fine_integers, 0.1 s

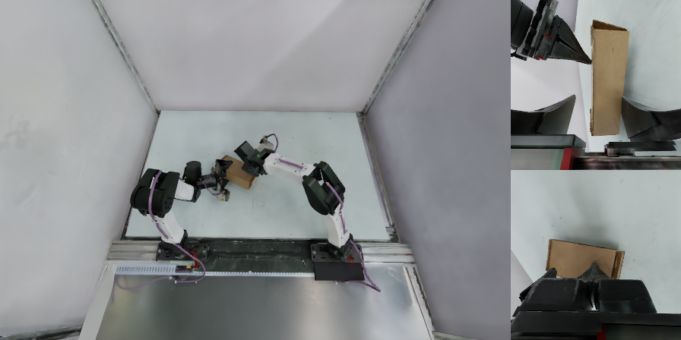R 350 47 78, 57 9 -82, -38 -85 -36, 0. L 344 135 67, 39 -87 -31, -37 16 -92, 88. Camera -179 2 985, 50 2 -87, 1 -100 -1
34968,4722,7836,-26925,7071,-8026,0,34407,13455,6698,-8438,23242,-17966,8805

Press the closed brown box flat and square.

35609,5515,8618,-26336,7178,-8226,0,34416,13454,6745,-8421,23236,-17971,8838
